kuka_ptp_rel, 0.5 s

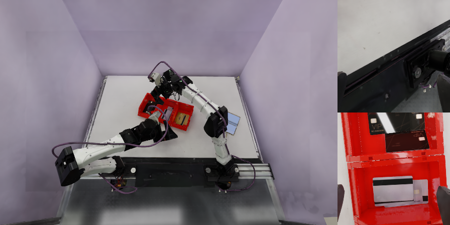R joints 38 124 125 -50 -18 -20, 404 64 210, 30 64 -71, 90 -43 -1, 88. L joints -56 61 39 -12 3 -61, 152 5 176, 42 -72 -55, -15 -65 74, 87. Camera -169 13 969, 52 0 -86, 0 -100 0

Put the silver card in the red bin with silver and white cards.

END
